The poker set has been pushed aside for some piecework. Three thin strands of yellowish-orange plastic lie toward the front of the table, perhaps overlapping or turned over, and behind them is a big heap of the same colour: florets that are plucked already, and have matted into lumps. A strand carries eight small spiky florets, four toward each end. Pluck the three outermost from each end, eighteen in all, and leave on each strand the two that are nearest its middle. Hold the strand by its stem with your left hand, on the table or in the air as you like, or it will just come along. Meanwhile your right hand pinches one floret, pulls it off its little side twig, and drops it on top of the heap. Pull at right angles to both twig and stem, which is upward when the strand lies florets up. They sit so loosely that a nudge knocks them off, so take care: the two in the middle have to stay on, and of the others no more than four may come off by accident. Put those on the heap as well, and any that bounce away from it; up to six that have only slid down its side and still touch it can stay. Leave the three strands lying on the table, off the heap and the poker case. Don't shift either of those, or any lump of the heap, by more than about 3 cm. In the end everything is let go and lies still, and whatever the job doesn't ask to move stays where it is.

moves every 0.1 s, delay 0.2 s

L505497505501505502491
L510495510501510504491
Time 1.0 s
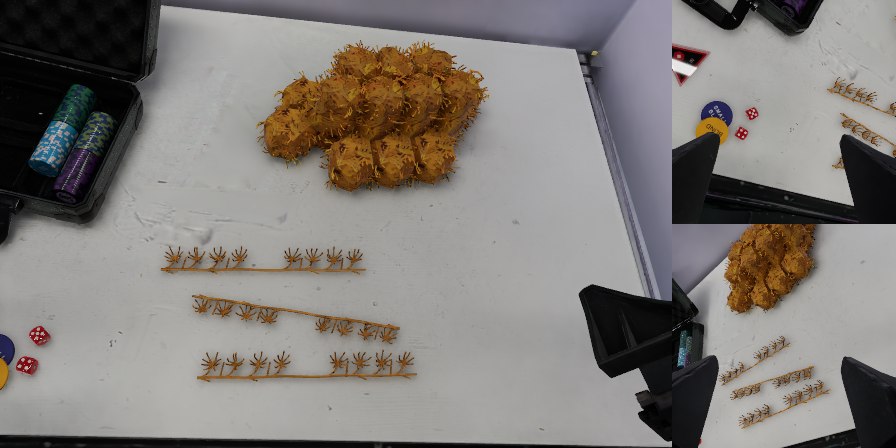C561 R573604294505531595577559477092 L428627302497560580588463531092

L524495517501521507484
L537494524501530509490
L553490529503540510484
L563486532506546509490
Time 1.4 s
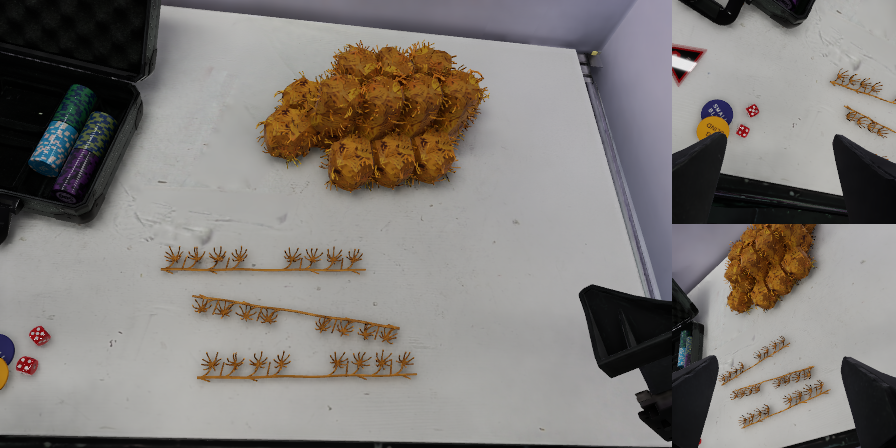C561 R573604294505531595577559477092 L432629303505564577593468521075

L570482534510549508484
L572481536513550507490
L573484538516550505484
L572486540517550503490
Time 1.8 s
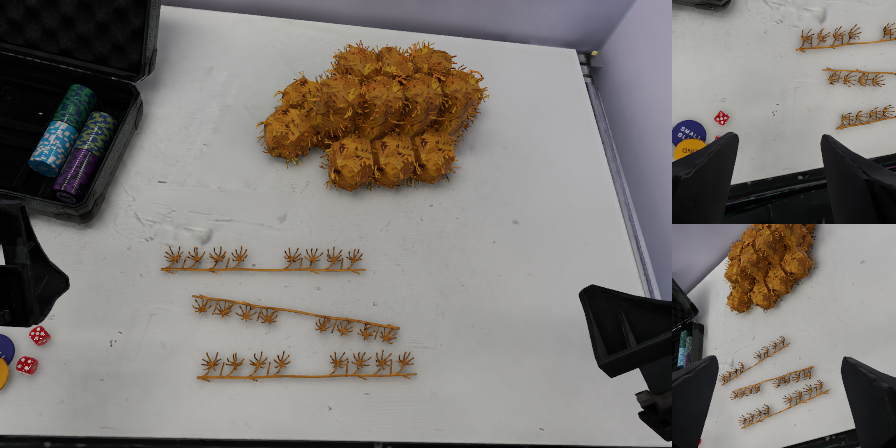C561 R573604294505531595577559477092 L448632309528569567596476485061

L571490542519550501484
L571493543520550499491
L571497542522550496485
L571502540522550494490
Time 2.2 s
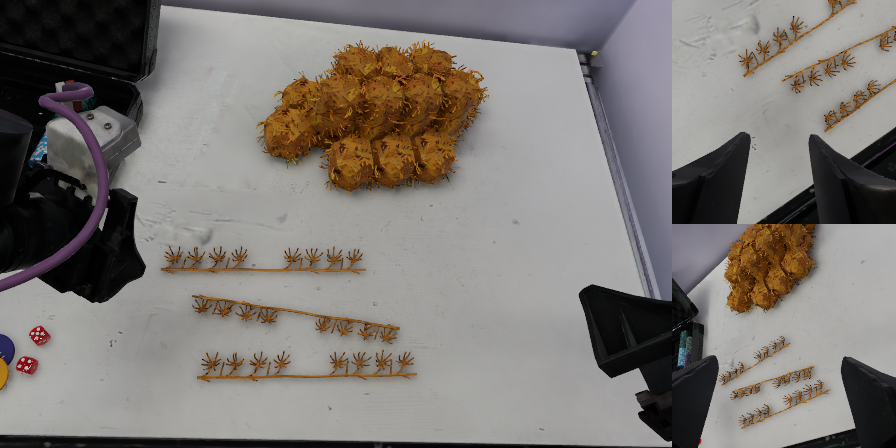C561 R573604294505531595577559477092 L469639319553571547577483439040

L569511536522548492490
L568517532522547491500
L563525525521543490500
L558530521519539489500
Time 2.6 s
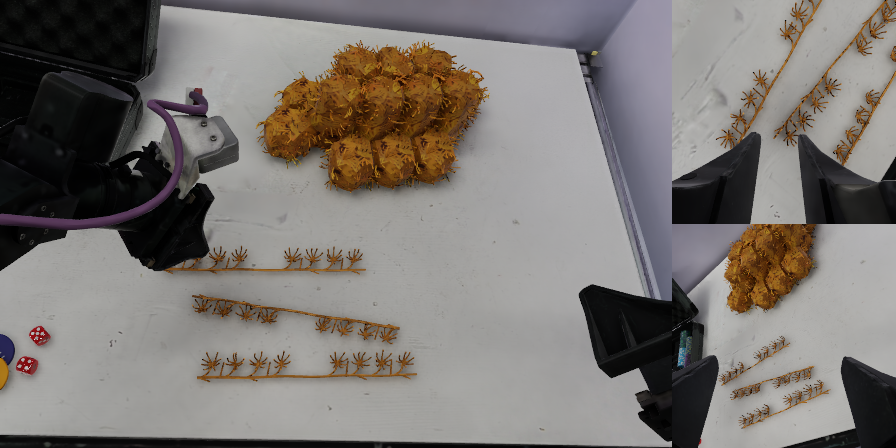C561 R573604294505531595577559477092 L486650329570567526545487411029

L547529514516531489500
L538527511513524489500
L528515508511517490500
L522506506509512491500
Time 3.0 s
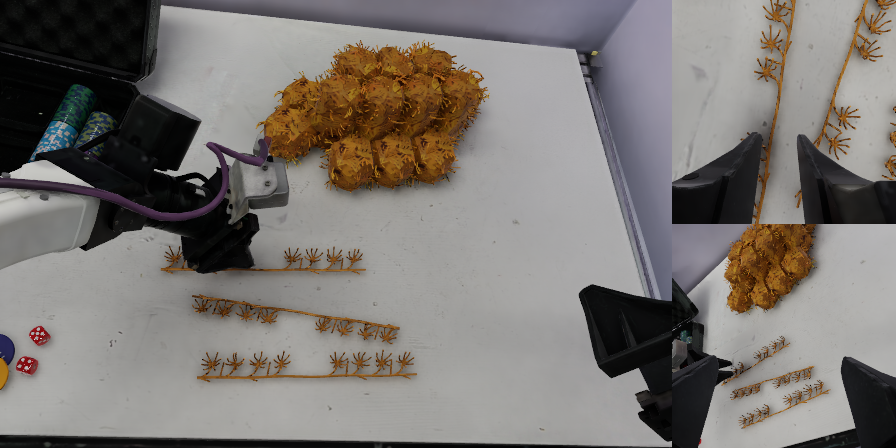C561 R573604294505531595577559477092 L497667331577563508517492402029

L516496504508508493500
L513492503506507494500
L511491501504506495500
L510493499503505495500
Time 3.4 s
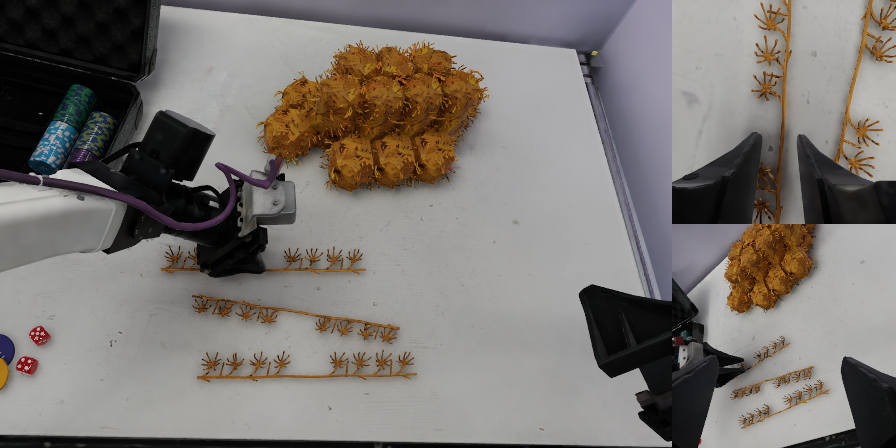C561 R573604294505531595577559477092 L500670333580560506510497401029

L509493499502504495500
L509493500502504495500
L508494499502504496500
L506496499501503498500
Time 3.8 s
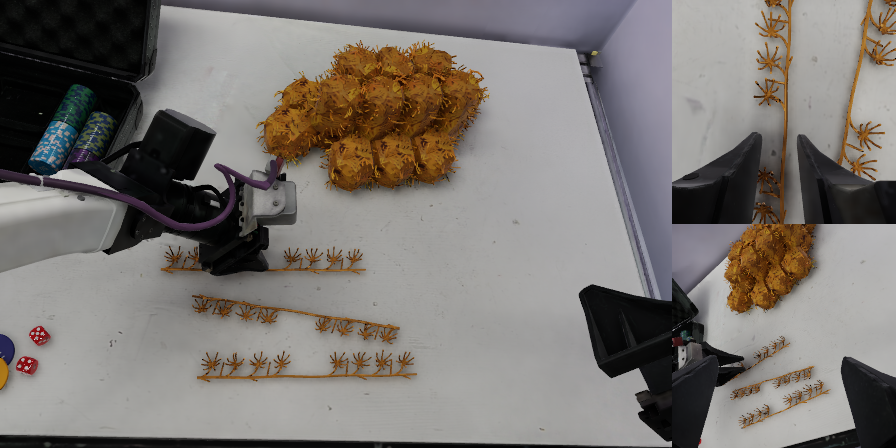C561 R573604294505531595577559477092 L501669333581558505508498400029

L504498500
L502498501
L501497503
L500497503
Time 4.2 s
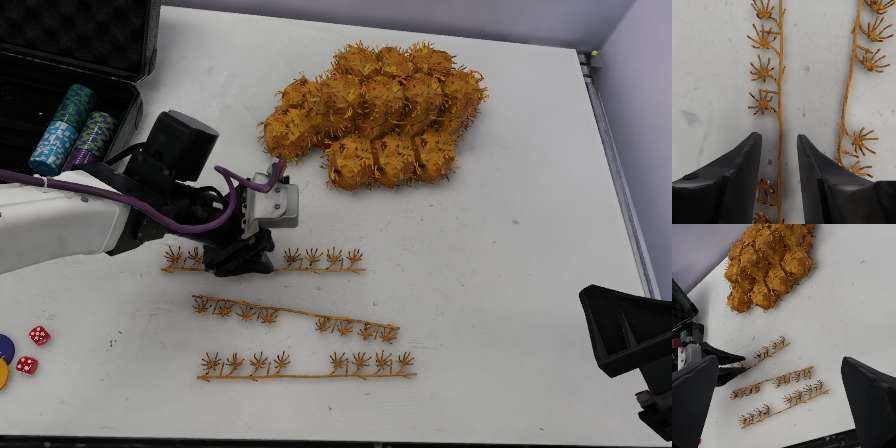C561 R573604294505531595577559477092 L502669332583556503505498400029

L500497503
L499499502
hold
hold
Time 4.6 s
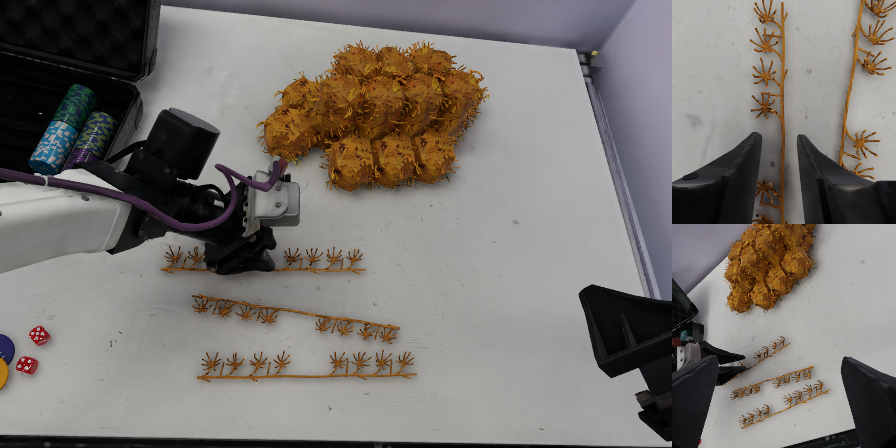C561 R573604294505531595577559477092 L503668333583556504505499400029

L498501500
L498501500
L498501499
L498501500
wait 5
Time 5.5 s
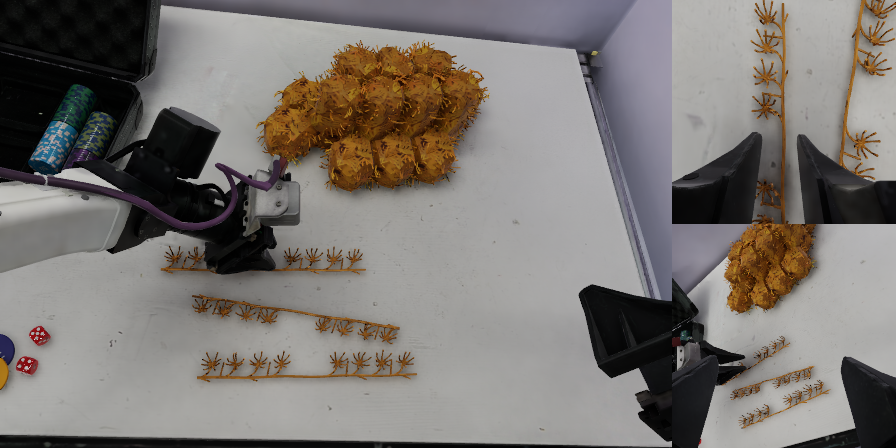C561 R573604294505531595577559477092 L503668333583556503505499400029

hold
L504503501501500499500
L508505502
L507511501
L506516501
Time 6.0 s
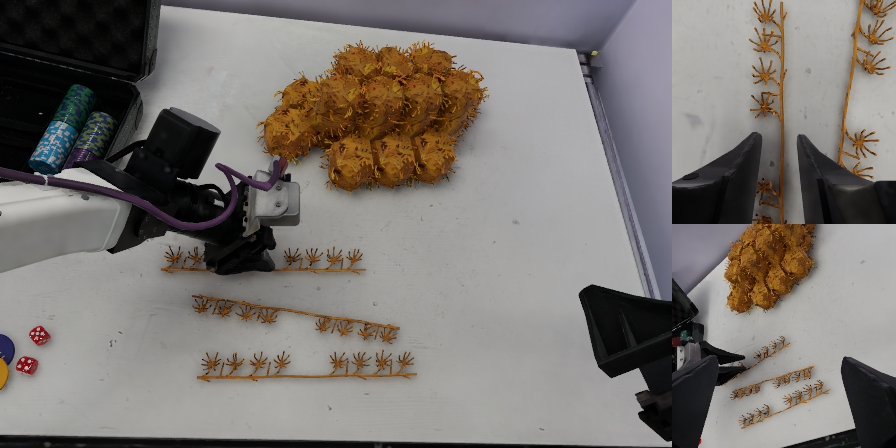C561 R573604294505531595577559477092 L503669333583556503505498400029

L505516501
L503517500
L502517498
L500517496
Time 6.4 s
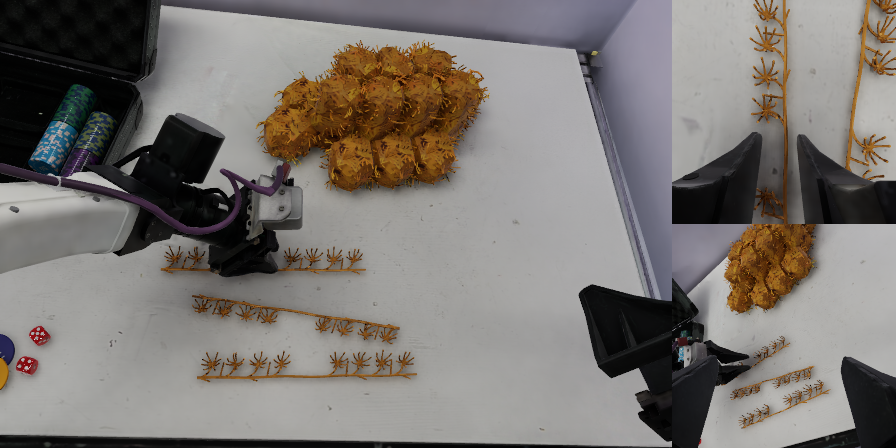C561 R573604294505531595577559477092 L504672334583556503505499400029

L500516495499499501500
L500515494
L500513494
L499511495
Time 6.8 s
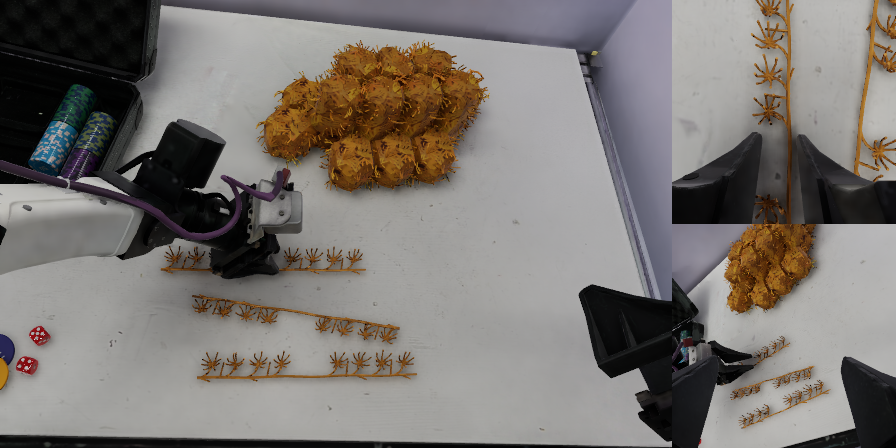C561 R573604294505531595577559477092 L504674334583555504505500400029

L498510495
L498510495
L498510495
L498510495
L499508495
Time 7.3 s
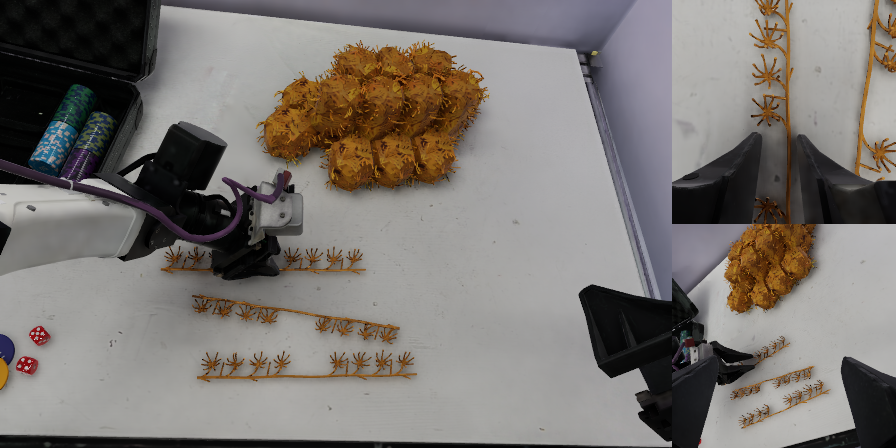C561 R573604294505531595577559477092 L504675334583555504504500400029

L500505497
hold
hold
hold
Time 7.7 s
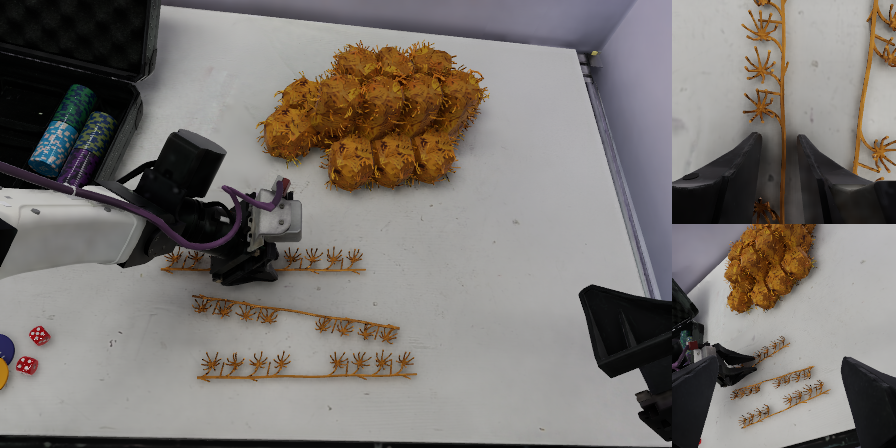C561 R573604294505531595577559477092 L504677333583556504505500400029

hold
hold
hold
hold
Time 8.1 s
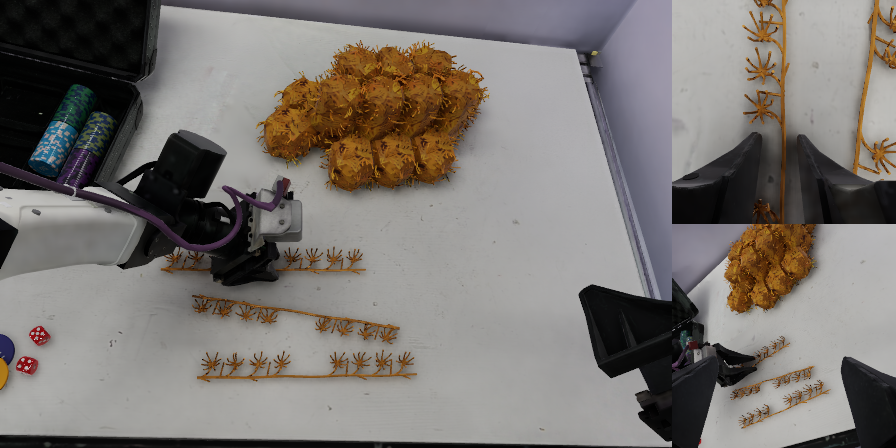C561 R573604294505531595577559477092 L504677333583556504505500400029

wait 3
L499502499
L499503499
L499503499
L499503499
L499503499
L499503499
L499503499
L499503499
L499503499
L499503499
L499503499
L499503499
L499503499
L499503499
L499503499
L499503499
L499503498
L499502498499500501471
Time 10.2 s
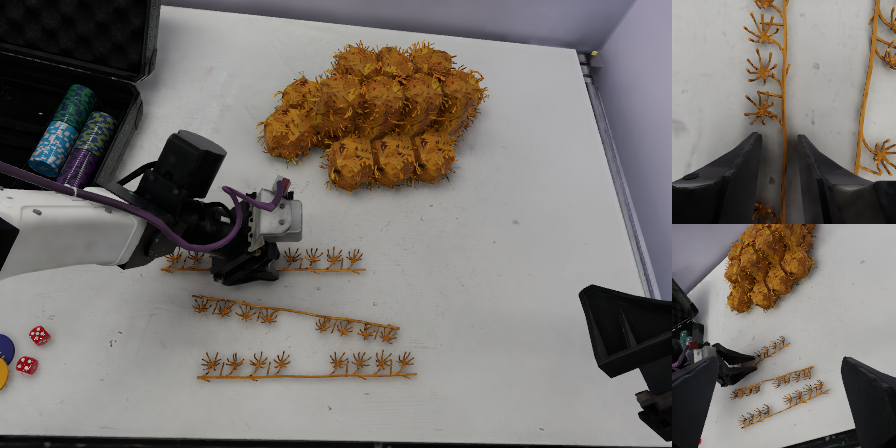C561 R573604294505531595577559477092 L504677333583555504505500400029

L499501498499500501471
R502493503498504504495 L498501498499500501481
R503486505495508508495 L498501500
R490479517488505512491 L498501500
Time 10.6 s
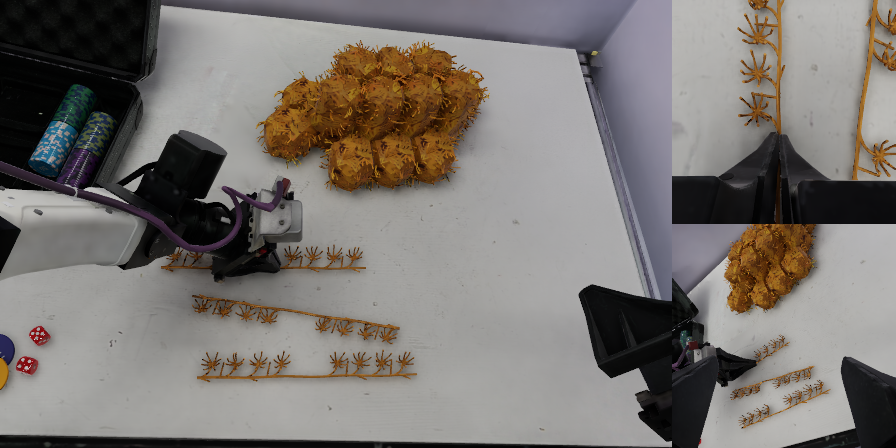C561 R573604294505531595577559477091 L505677333584555504505500400003

R475475529482501514494 L498501499
R457482542475499515491 L499494501
R449489550471501513495 L499487502500499501497
R451501554470510510491 L499483501
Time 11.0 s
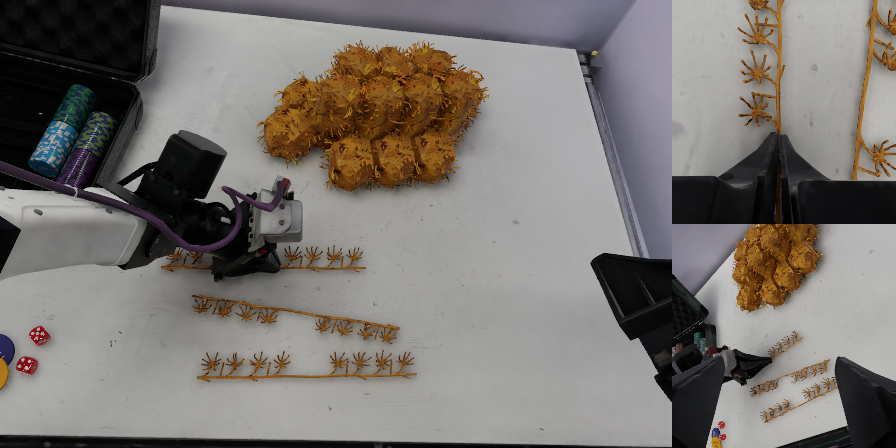C561 R565596301496545589572564471081 L505677333584555504505500400003

R452507555471514508494 L498479501
R447518552473513506491 L498472502500498501497
R446524550474512505495 L499464505500496501497
R448536548475513503491 L497455513503489499497
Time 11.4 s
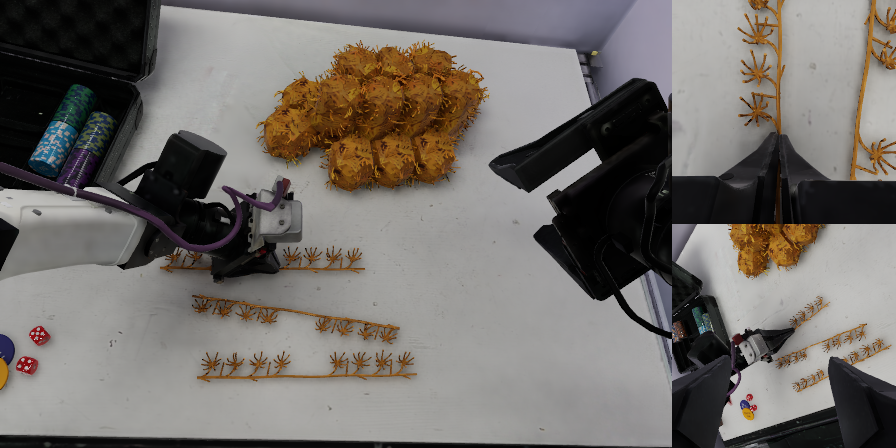C561 R547597321497571571565555448071 L504677332583556503505498400003

R450542544476513502494 L496446522506483497497
R452549539478512500491 L485450528508474495497
R454557536478512499494 L474458530509468494497
R460566532479512497494 L468470528509465494497
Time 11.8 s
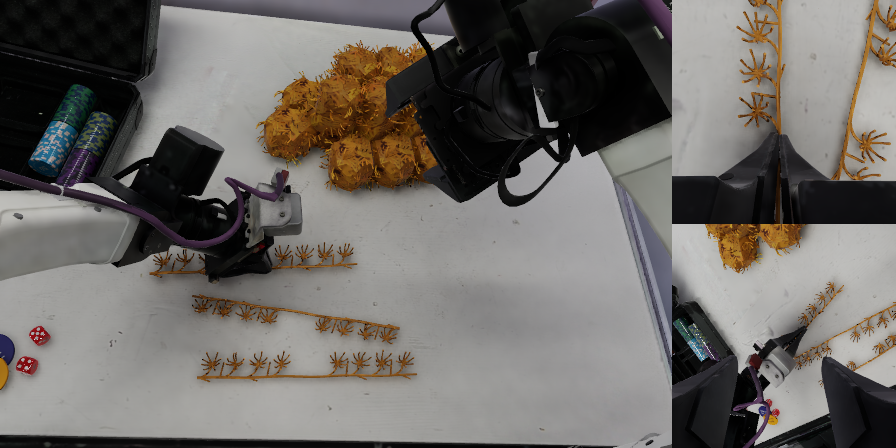C561 R529611340504586551558539429061 L501673332579560510517495402003

R464572528480512495500 L466474533510465493497
R471577523481511493500 L476476534512471493497
R475581519482510492500 L484480531513477493497
R483581512483509492500 L493483528512485493497
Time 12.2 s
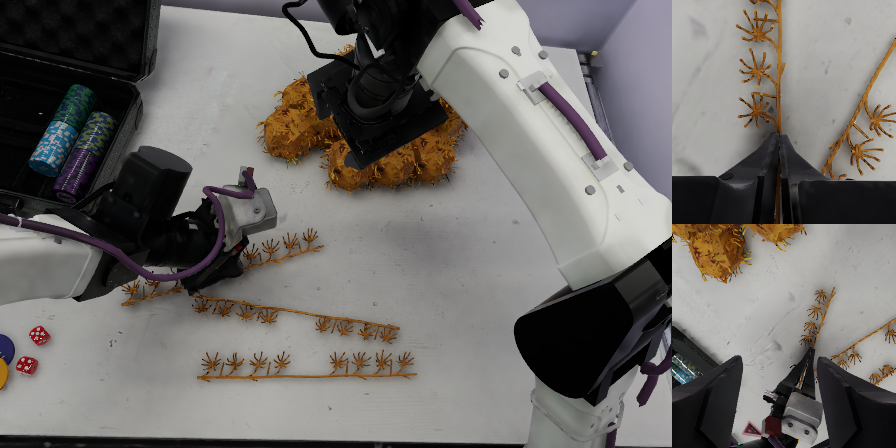C561 R516634354512594532552522417056 L490677332571564530544494410003

R489579507484509491500 L496488523510490494497
R495562501488507493500 L498491519508493496497
R497545500492506495500 L498494516507495497497
R499527493495504496500 L498494514505496497497
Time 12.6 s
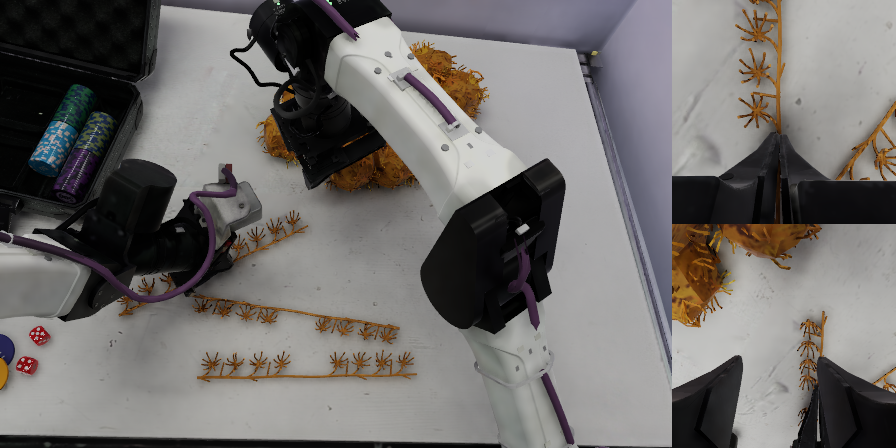C561 R510662361521596517547505412056 L489677335569560541553497415003

R498517491497503498500 L497494511504497498497
R498513489497502498500 L497494510503497498497
R500514486496501497500 L496494509503497499497
R500506489497501498500 L496494509503497499497
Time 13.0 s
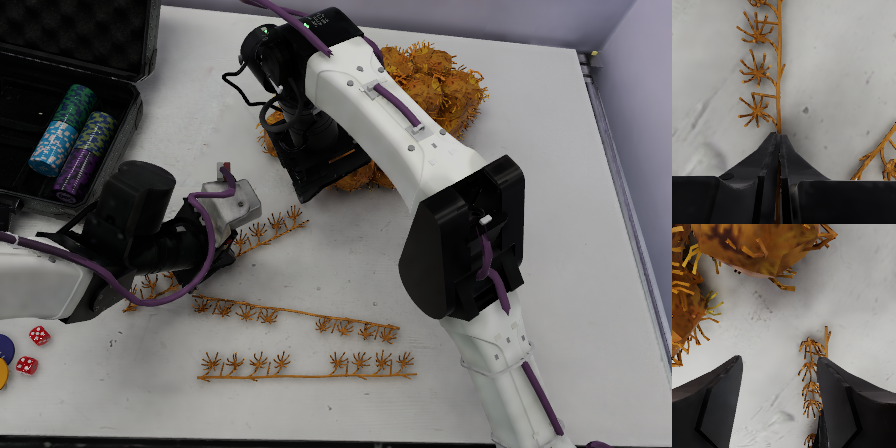C561 R510670361524596513544501410056 L489677336570558543553498415003

R501502490498501498500 L496494509503497499497
R502499491498501498500 L497494508502498499497
R503499491497501498500 L497494508502498499497
R503497490497501498500 L498494507
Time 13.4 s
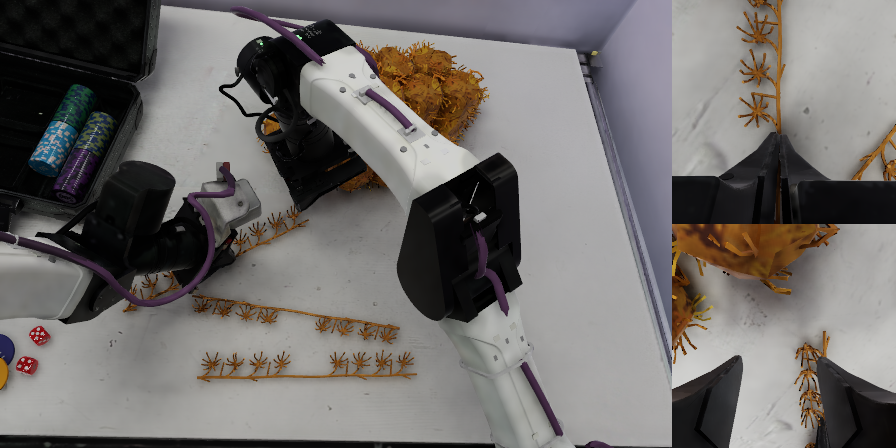C561 R509672360524596513544501410056 L489677337569558543554498416003

R503497490497501498500 L499495505
R503497491497500498500 L500495504
R503497491498500498500 L502495503
R502497494 L502495502
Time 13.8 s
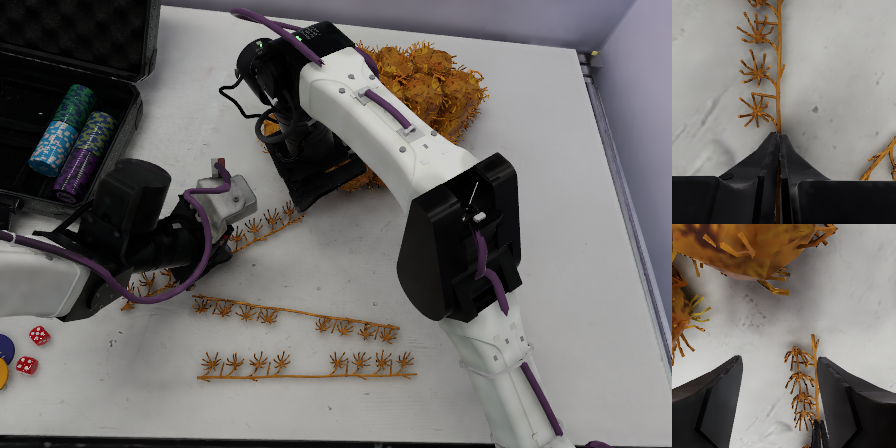C561 R509672360524596512544500410056 L488677338569557544555498417003

R502497496 L502495502
R501495499 L502495502
R501495501 L502495502
R501496501 L502495502
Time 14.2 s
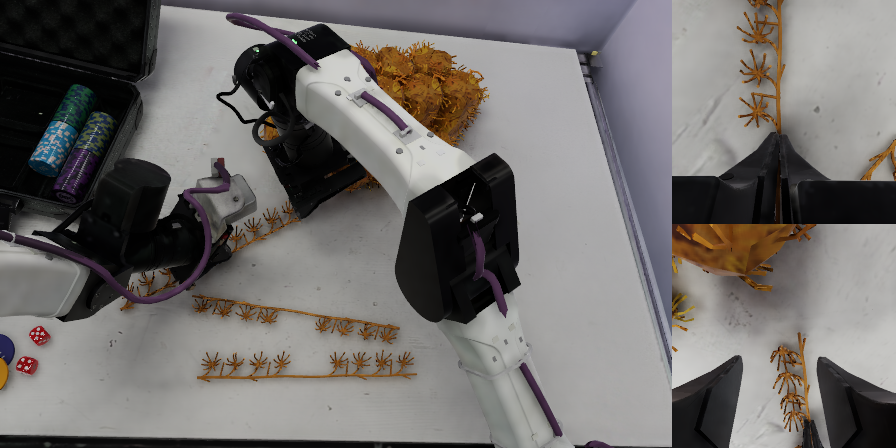C561 R510672357526596510544497410056 L488677338569557545556498417003

R500496502 L502495502
R500496502 L502495502
R499495503 L502496502
R499496503 L502496502
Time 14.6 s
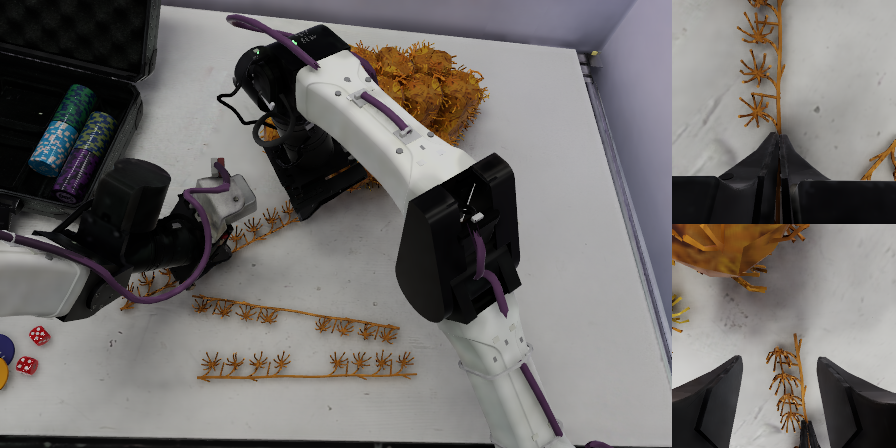C561 R510673357526596509544497410056 L488677338569557545556498417003

R499497503 L502496502
R500499503 L502496502
R500500502 L502496502
R500500502 L502496502
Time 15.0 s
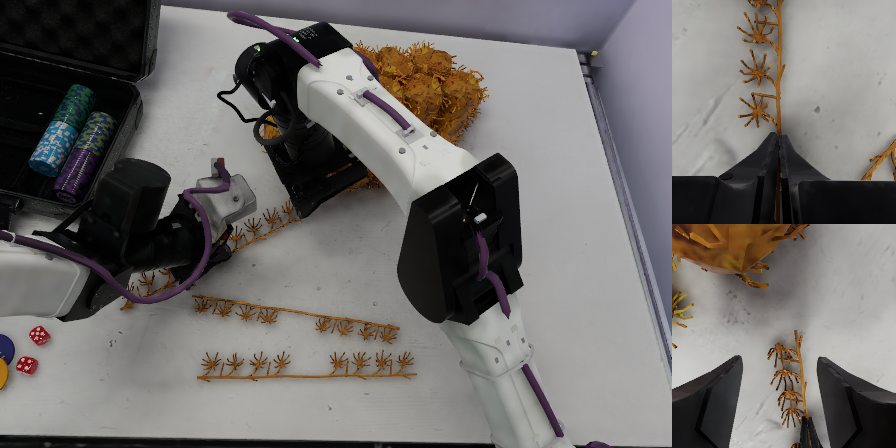C561 R510671357526596510544498410056 L488677338568558545556498417003

R500501502 L502496502
L502496502
L502496501
L502496501
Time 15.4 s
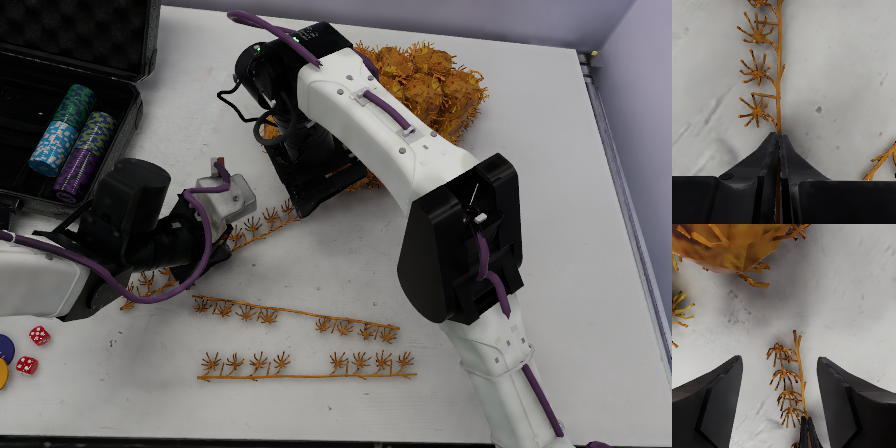C561 R510671357525596510544498410056 L488677338568558545556499417003

L502496500
L502497500
L502497500
L502498500
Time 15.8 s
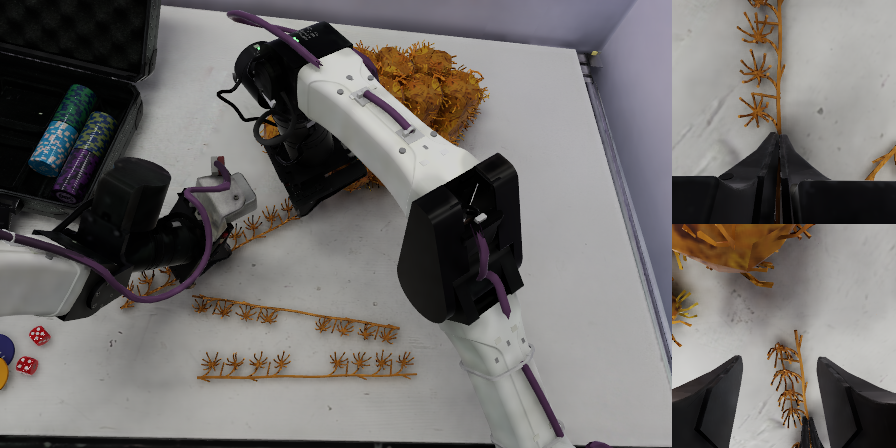C561 R509671358525596511544499410056 L488677338568557546556499417003

L501499499
L501499499
hold
hold
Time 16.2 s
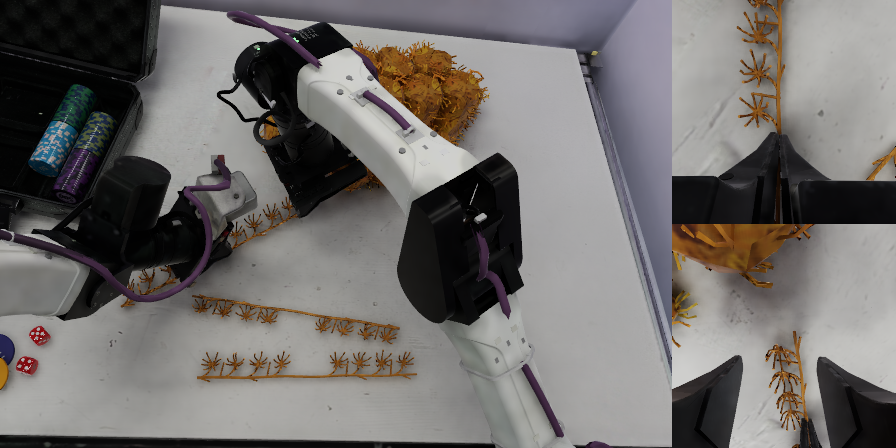C561 R510672358525596511544498410056 L488676339568557546556499417003

L501501498
L501501498
L501501498
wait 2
R498502501
R496506502
R496508502
R497511501
R497511501
R498512500
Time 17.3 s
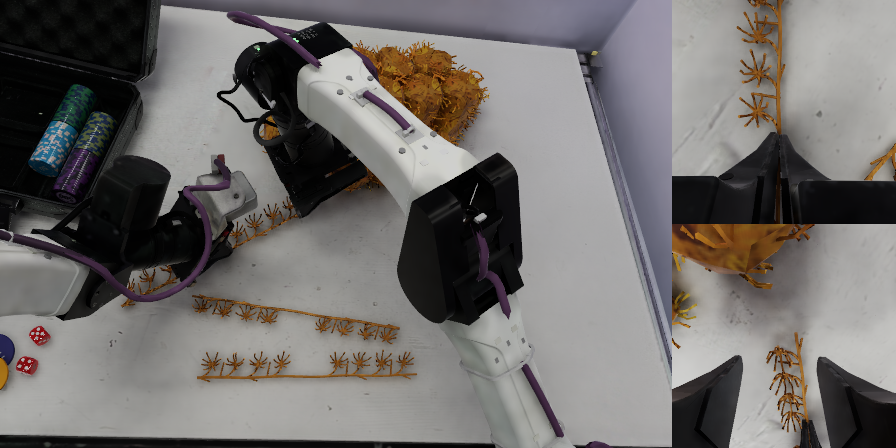C561 R510672358525596511544499410056 L488676339569557546556499417003

R498509500499500500485
R498507500499500500485
R498506500499500500489
R498506500
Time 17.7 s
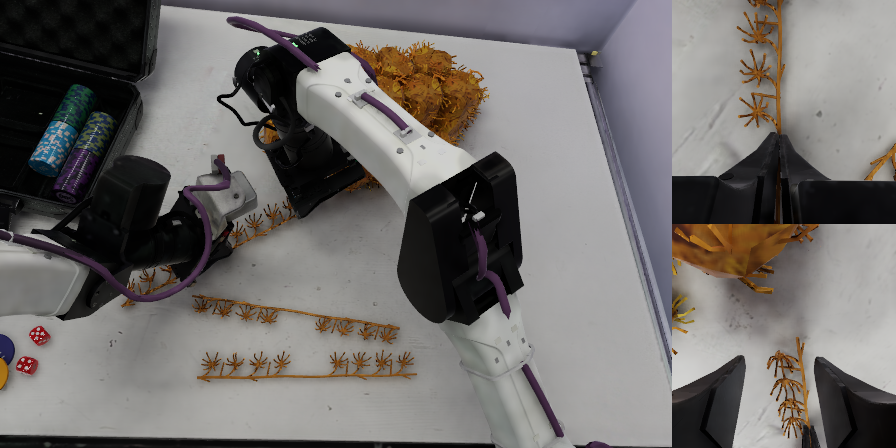C561 R510673358525596511544499410042 L488676339569557546556499417003

R498506500
R498505500
R498505500499500500468
R498505500499500500468
R498505500499500500478
